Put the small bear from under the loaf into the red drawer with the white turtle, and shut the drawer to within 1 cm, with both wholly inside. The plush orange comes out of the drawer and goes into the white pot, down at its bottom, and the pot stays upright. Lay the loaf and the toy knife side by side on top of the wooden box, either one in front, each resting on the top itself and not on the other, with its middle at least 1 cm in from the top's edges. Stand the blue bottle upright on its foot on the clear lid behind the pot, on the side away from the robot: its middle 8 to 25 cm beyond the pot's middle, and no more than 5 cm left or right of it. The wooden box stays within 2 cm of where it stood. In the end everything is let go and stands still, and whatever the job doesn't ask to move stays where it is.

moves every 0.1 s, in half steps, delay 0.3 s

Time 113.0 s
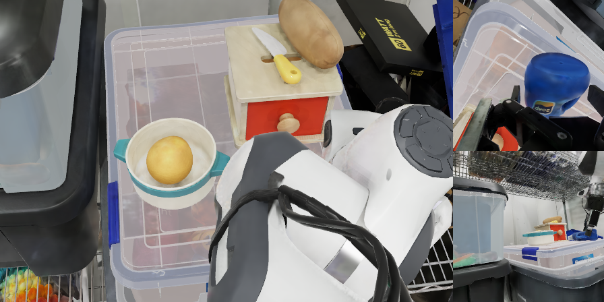C552 R526686363482593533429510431088e505587235

R501488513459506467500
R506492514458506466500
R507496516456506465500
R510498518458506463500
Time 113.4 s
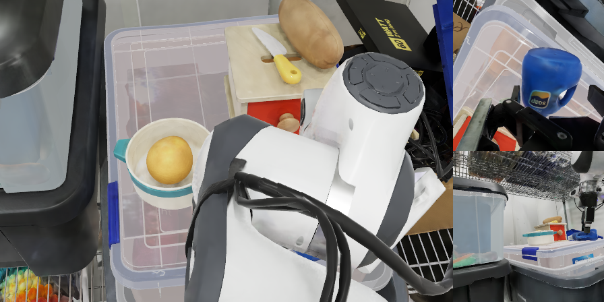C552 R524683362493598518430508429088e505587238

R511506520458506463500
R511510520458506463500
R511518520458508463500
R510522521459508462500
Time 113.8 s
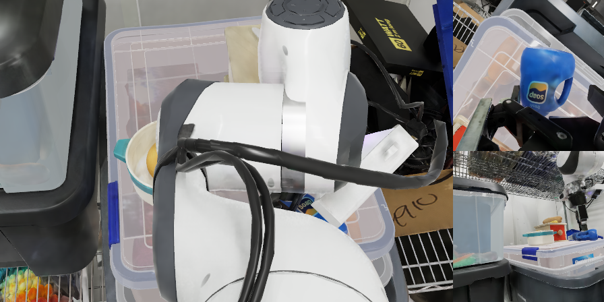C552 R524681362510599497430505428088e504591247

R511518523470506470500
R511518523473506473500
R513514518472506472500
R514508514475506475500
